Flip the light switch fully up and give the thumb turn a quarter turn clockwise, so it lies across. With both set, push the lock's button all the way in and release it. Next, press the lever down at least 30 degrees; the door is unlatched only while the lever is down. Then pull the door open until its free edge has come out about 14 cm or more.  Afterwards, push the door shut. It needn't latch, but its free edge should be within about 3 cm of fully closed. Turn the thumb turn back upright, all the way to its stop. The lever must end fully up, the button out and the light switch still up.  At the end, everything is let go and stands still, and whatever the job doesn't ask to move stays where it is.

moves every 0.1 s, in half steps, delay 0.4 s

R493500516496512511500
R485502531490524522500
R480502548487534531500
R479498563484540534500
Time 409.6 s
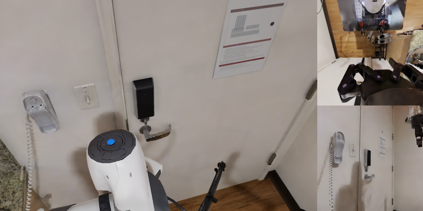C546 R489664307504600497403503475089e520579196

R479496571484542535500
R475496574482544536500
R475496574482544534500
R475496574482542534500
R475494574482542534500
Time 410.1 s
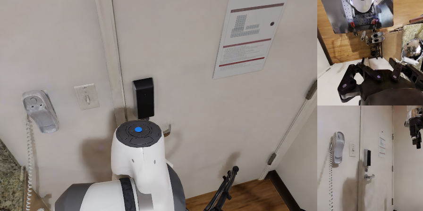C546 R485665311485598491402484492089e520577202

R477494573482542534500
R479494573484544534500
R479494573484544534500
R479494571484544534500
R479494571482542536500
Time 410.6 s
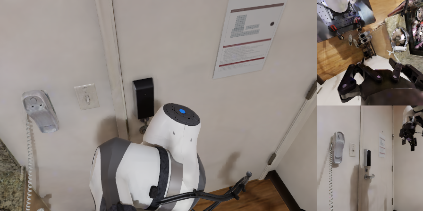C546 R480665322460591487409463520089e519575214

R479494571482542536500
R481494573482542534500
R483496572482542534500
R481496573482542534500
R483496572482544534500
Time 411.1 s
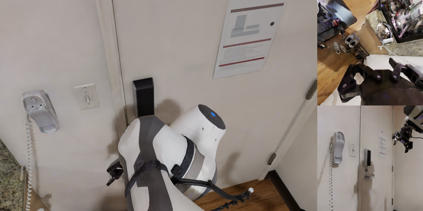C546 R475665332437578492429447546089e518575224

R483494572482544534500
R483494570482542534500
R484496568482542534500
R484496568482542534500
R486498566482542534500
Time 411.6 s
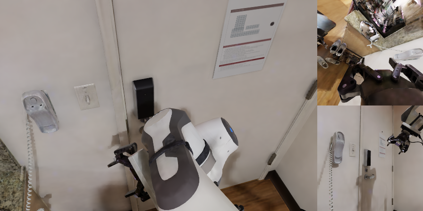C546 R471665342422562502454440565089e517575231

R485500564480542534500
R485502562480542534500
R485502560480542534500
R482502558480542534500
R478502557480542534500
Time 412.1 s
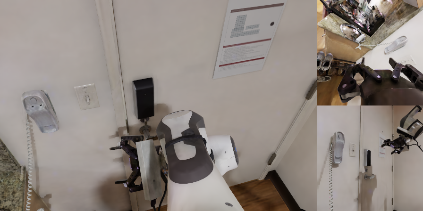C546 R467664355412542519489441580089e515576239

R476502555480542534500
R476502555480542534500
R478502555480542536500
R480502555480540536500
R480504557480540536500
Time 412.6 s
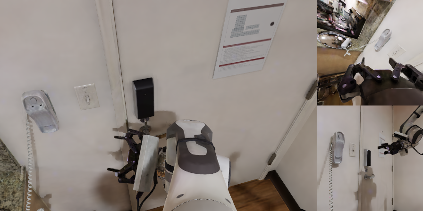C546 R464664366411525539524451584089e513578244

R480504557478540535500
R480504557478540535500
R479502553480538534500
R482500548483532530500
R486500543484528525500
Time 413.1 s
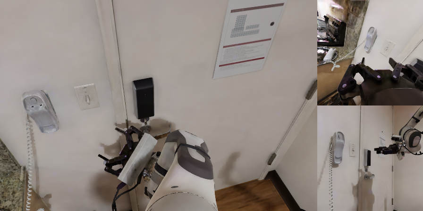C546 R460665376421510560555469578089e510579248

R492500534489518518500
R494498534491516516500
R494498532490514514500
R492498534490514514500
R490498532490514514500
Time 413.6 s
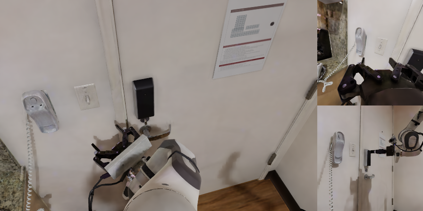C546 R457665383433502574573487567089e507580251

R488500533490514514500
R489500530490514512500
R490500524492510510500
R493498518493506507500
R495498515495504505500
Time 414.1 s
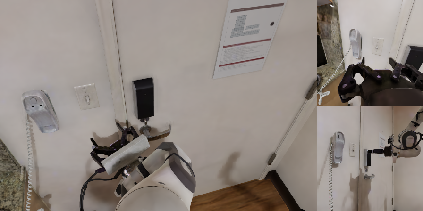C546 R456665387439500580579495561089e505581253

R496498513
R496498513
R496498509
R495500507
R499500504
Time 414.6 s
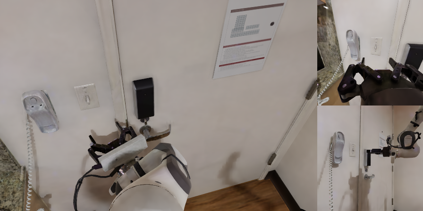C546 R456665388443500582582499557089e504581254

hold
hold
hold
hold
R492504514502500500460
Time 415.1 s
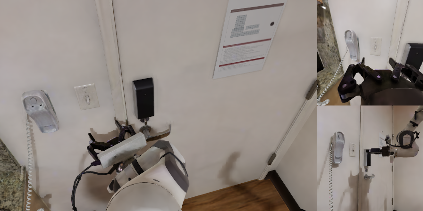C546 R455665390443500582582501557089e504582254

R481508530502502500460
R467516555500502500460
R454524572500500498460
R456524569502500498460
R455528577502500498460
R455530584502500498460
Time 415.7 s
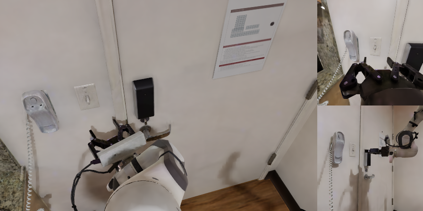C546 R454665392444500583583501556068e502583257

R462524570500500498460
R466522567500500498469
R467518563500500498478
R473514554500500500487
R478510547
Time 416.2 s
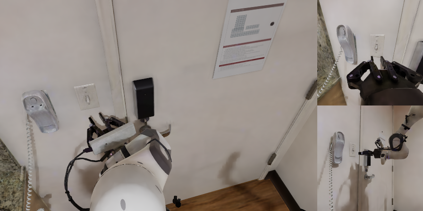C546 R446669404444500583583501556023e498589266

R486508533
R490506524
R497494515e510506510
R498484509e515498503
R501464506
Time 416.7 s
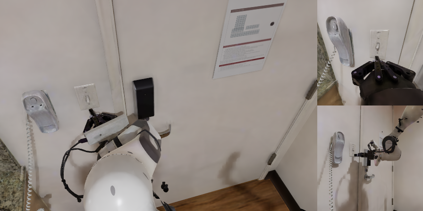C546 R441672412443500582582501557000e495594272

R507446505
R508430501
R509418496
R509432492
R507450493
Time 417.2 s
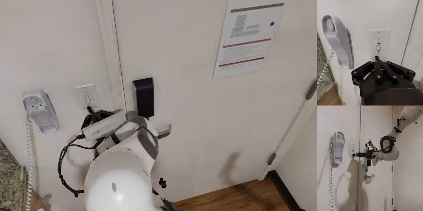C546 R439670415444500583583502556000e495595274

R507468493
R505474495
R505474495
R505474495
R505474495
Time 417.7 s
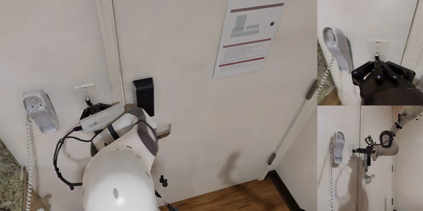C546 R440663415445502583583502555000e496593271

R505474495
R503474495
R504474497
R518492476504504501540
R533508457504506501540
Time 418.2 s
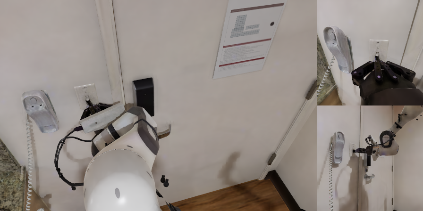C546 R440663415444502583583501556000e496593271

R534516453504506501540
R547538448504510501540
R559572444502512498540
R560594448499512496540
R566608463497512494540
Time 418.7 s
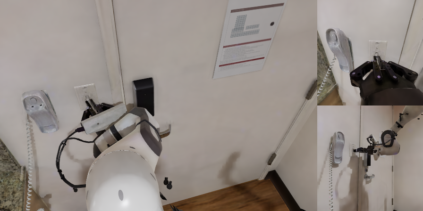C546 R442660412444500583583501556021e498591269

R571614479497514494540
R573616490497516494534
R573620501499516494526
R571628509499516494518
R570632515499516494509e507550568
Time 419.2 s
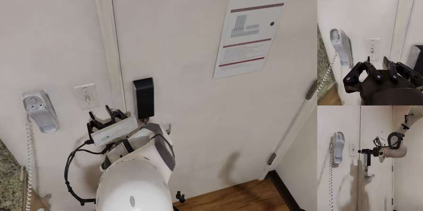C546 R452667406448499586586502552063e501589266

R550614515497512494500e507546560
R550614517497512494500
R552616519497514494500
R557622522497514494500
R542610519499512494500
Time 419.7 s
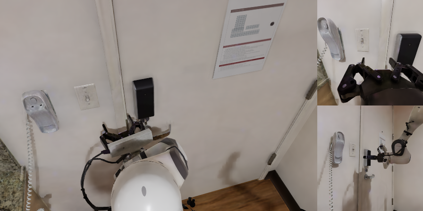C546 R464677406454498589589502546089e503591270

R546614520499512494500e516560564
R551618523499514494500e521564567
R562626527497516494500
R549612523497512494500
R547616524497512494500
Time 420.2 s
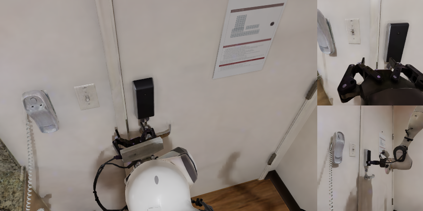C546 R474688408460498592591502540089e506596276

R546620526497514494500
R554628529497516494500e535582567
R543616523497512492500e539574558
R534610540497512494500
R525606558497510494500
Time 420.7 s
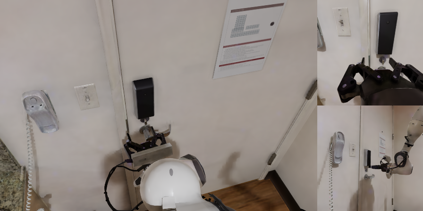C546 R484698411465498594594502535089e510602283

R503592573497506494500
R487584574495504493500e520590555
R481580564493504493500e525582548
R486548554493504493500
R492520542493502493500
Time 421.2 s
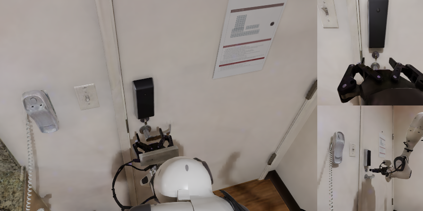C546 R491705419471496596596502529089e515609288

R493526526490500492500
R492542512490500492500e508522513
R491558498488500492500e508524513
R495568493488500492500
R496572491488500492500
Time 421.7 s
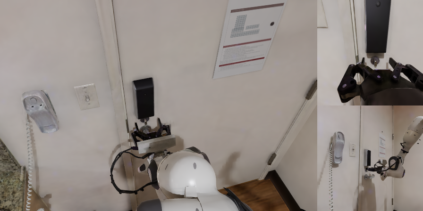C546 R489701428472495596596502528089e517614291

R494572491490500492500
R493562493493500495500
R493548497
R496528501
R499508506
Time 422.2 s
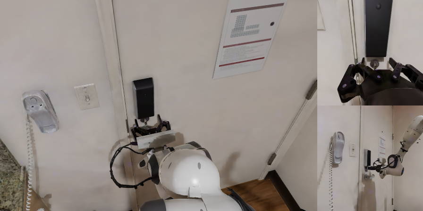C546 R489701430472498596596501528089e519614291

R499494506
R501490504
R500492502
R500496498
hold
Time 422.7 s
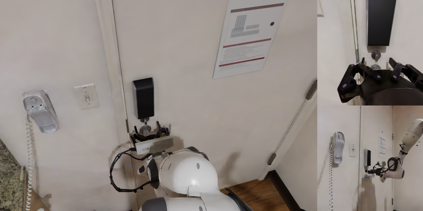C546 R488709429472501596596500528089e519617293

R499498496
R499498496
R498498500498500500460
R496498503498500500460
R496498503498500502460
R498498502498500502460e522504500
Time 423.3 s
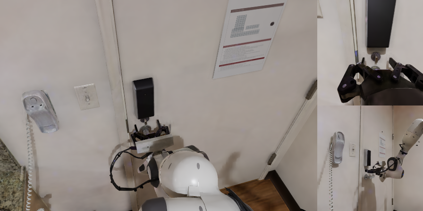C546 R488708430472500596596500528089e519617293

R498500502498500502460e527506501
R502500502498500502460
R507504503498500500460
R507506503498500500460
R500506502498500500469e529512503
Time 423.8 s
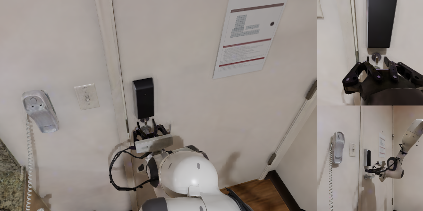C546 R487707430472500596596501528050e520617293

R496504503498500502478e531512502
R498502502495500519487
R500500502490500534491
R500500502479500573491
R500500502469500605491e561528499
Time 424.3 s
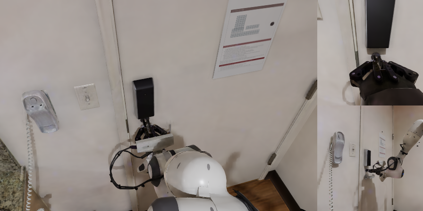C546 R488707429472501596596502528010e524618293

R500500502463500631491e575536496
R500500502460500644491
R500500502459500650491
R500500502457500652491
R500500502461500639491
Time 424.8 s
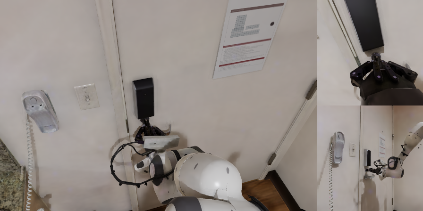C546 R488707429472501596585546524010e532621293

R500500502465500627491
R500500502475500586491
R500500502485500552491e528528497
R500500502493500526491e514516499
R500500502497500515491
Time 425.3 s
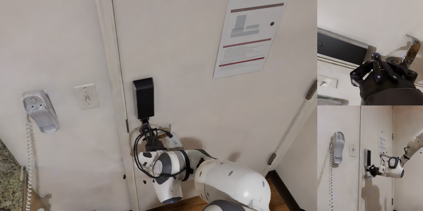C546 R488707429472501596515599504010e545628291

R500500502496500513491
R500500502498500511491
R500500502498500509491
R500500502499502506490
hold
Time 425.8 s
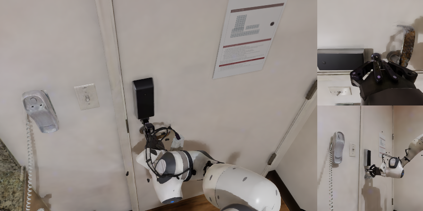C546 R488707429472500596498600499010e550632290

R500500502501502496514
R500500500504502489514
R507498474504502489514
R512500443504500487506
R513494414503500485500
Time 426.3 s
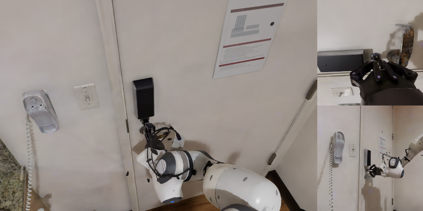C546 R488707429471500596494600498011e550632290

R515484394503498485500
R506436403503494483500e535410435
R497394419503492483500e519390429
R488358437503490481500
R482348446500486480500
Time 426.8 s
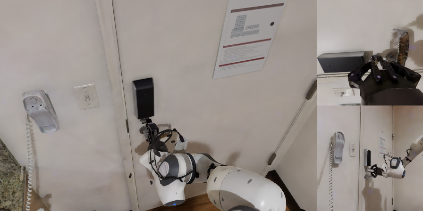C546 R492707426473500596492600498024e553630287

R479348451498486480500
R479354453497488482500
R478378468495490483500
R474402482495492485500
R477448484495496485500
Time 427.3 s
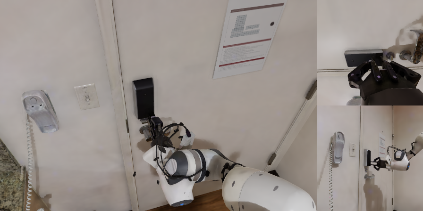C546 R494682421470496595493600502024e557618278

R481482487495498487500e457454486
R485508484495500487500e466468492
R485518484497500486500
R487520484497500486500
R487520484497500486500
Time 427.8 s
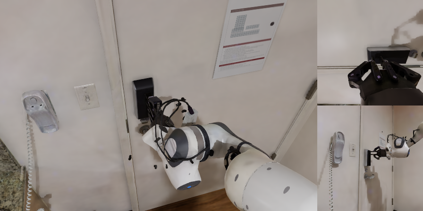C546 R492662421466497594494600501024e553606271

R487514484497500486500
R489508486500500488500
R494502489501500492500
R501500492
R503500495
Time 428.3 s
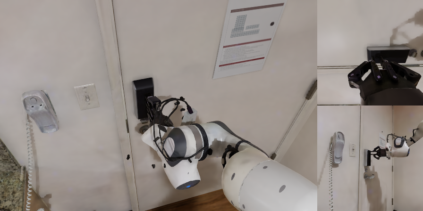C546 R491663420466499594496600499024e551604271

hold
hold
hold
hold
hold
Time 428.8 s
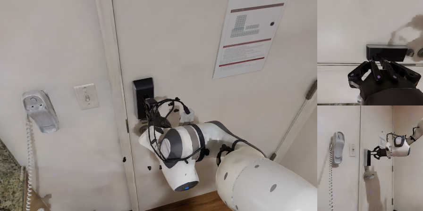C546 R490663418465501594501600499024e549601270

hold
hold
hold
hold
hold
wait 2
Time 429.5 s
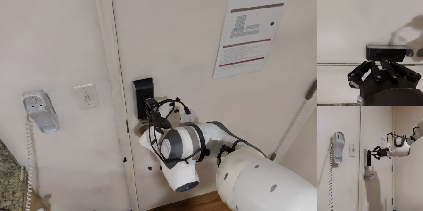C546 R491663418466501594501600499024e549601270

hold
hold
hold
hold
hold
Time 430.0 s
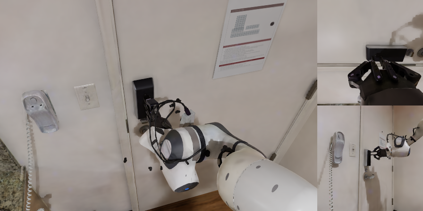C546 R491664418466500594499600499024e549602270

hold
R499504506500498498476
R498508511500498498476
R496510513500498498479
R495508519500498498488
R493506526
R493504526
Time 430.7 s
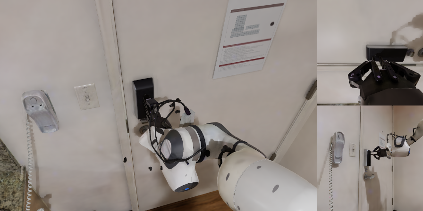C546 R490663418466500594499600500012e550602270

R491506526
R491508528
R491510526
R491510526
R492510524
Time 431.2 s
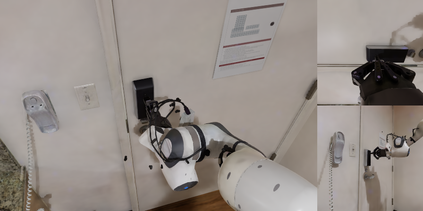C546 R490663420466499594499600501000e550603271

R494512521
R493512520
R493512520
R493512520
R493512520
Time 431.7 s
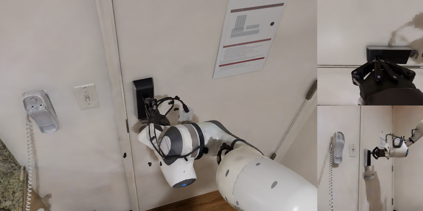C546 R489663422466498594498600501000e550605273

R493512520
R492512522
R500500500500500500500
hold
hold
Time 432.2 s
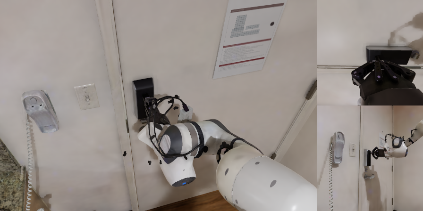C546 R489663423466498594499600501000e550605273

hold
R507506474489500494540
R516512446476498490540
R525534436463504485540
R530546433454510482540
R526564444454514482540e407426472
R523578457458516481540e364426489
R515562471469512485540
R510554480478512490540
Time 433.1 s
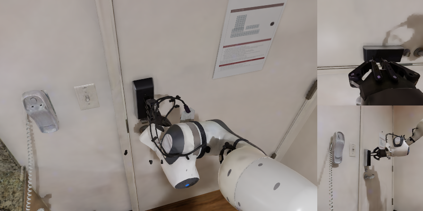C546 R492668418468512594502599488029e547602272

R513548483483512495535e387466503
R521564484483512497526
R516546487487510498518
R516552487492508499509e439498509
R516562489496508501500
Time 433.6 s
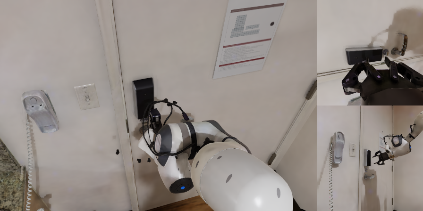C546 R495683413475531592508595470067e534595272

R516574489498508502500
R510562490498506502500
R507570493507500505500
R505576495516496507500
R509592494522494508500
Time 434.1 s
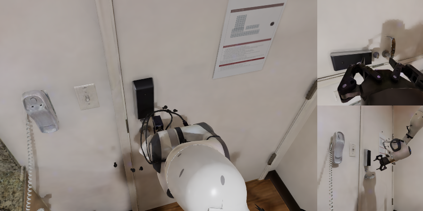C546 R499697412481538591509593464089e521595276

R507582493516494507500
R507586493518492507500
R506584497520490507500
R508590497523490506500
R506574497519492505500
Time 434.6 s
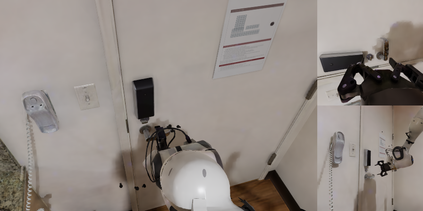C546 R501710410479528594506596472089e519601281

R498570521521492504500e542586549
R490558543523492504500e542598551
R487540549521494502500
R487528561519496503500
R483518562514496501500
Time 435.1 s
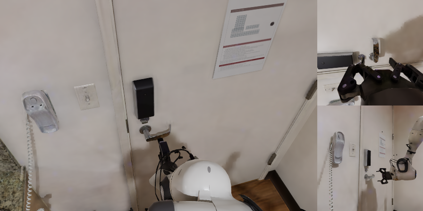C546 R502723409475516596503599484089e522610289

R481510561513496502500e527564524
R482506554511496502500e530558519
R489492551506498501500
R499482551
R501486538
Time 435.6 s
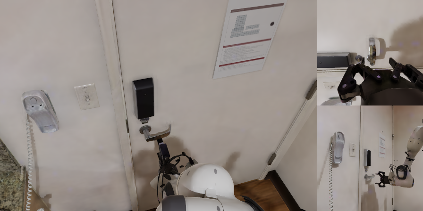C546 R501728416473504596500600496089e527622294

R497496527e514514501
R493506516497496496500e514514501
R496512509495496497500
R497516507495496497500
R495518507495498497500
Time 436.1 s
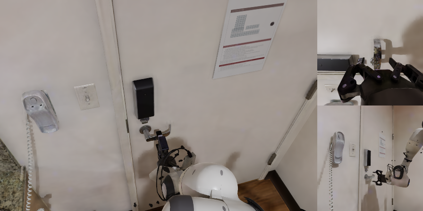C546 R500723424473498596499600501089e529626296

R495514507
R495510507
R497506505
hold
hold
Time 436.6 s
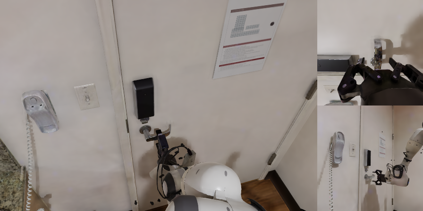C546 R500724425472500596500600500089e531627296

hold
hold
hold
hold
hold
